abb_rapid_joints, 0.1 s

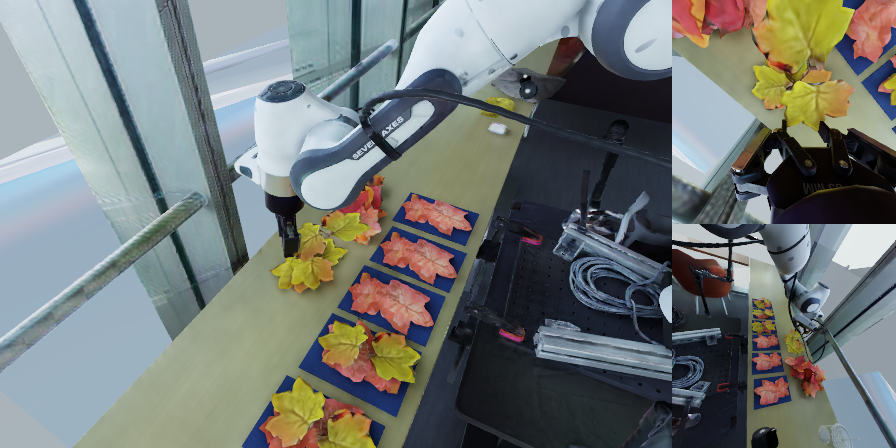R joints 13 53 3 -80 -8 140 -25, 723 185 92, 9 -2 -100, -70 71 -8, 57. Camera 345 637 682, 37 -64 -68, -87 -50 0
MoveAbsJ [12.7,53.3,3.0,-80.2,-7.9,140.0,-25.0], vmax, fine, tool0;
g_MoveTo 57.0;

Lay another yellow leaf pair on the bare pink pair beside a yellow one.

MoveAbsJ [12.4,52.1,3.5,-82.1,-7.7,141.3,-24.8], vmax, fine, tool0;
g_MoveTo 36.8;
